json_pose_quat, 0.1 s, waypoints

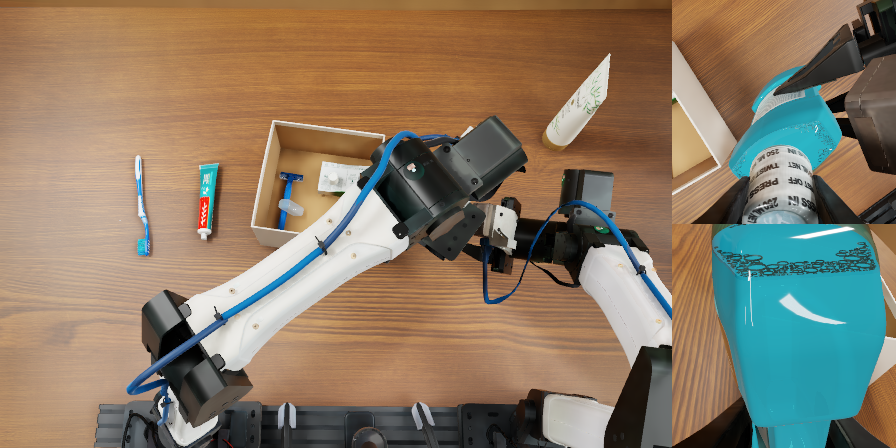R 274 -123 145, 24 89 -39, 96 -15 25, 31. L 254 -85 242, 22 -21 -95, -61 -79 4, 31. Camera 31 37 927, 30 0 -95, 1 -100 0
{"right": {"position": [0.274, -0.123, 0.145], "rotation": [0.273, -0.588, -0.591, -0.480], "gripper": 0.031}, "left": {"position": [0.254, -0.085, 0.242], "rotation": [0.066, 0.937, -0.314, 0.139], "gripper": 0.031}}

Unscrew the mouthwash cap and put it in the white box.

{"right": {"position": [0.273, -0.123, 0.143], "rotation": [0.271, -0.593, -0.589, -0.478], "gripper": 0.020}, "left": {"position": [0.255, -0.086, 0.251], "rotation": [0.111, 0.985, -0.061, 0.116], "gripper": 0.020}}
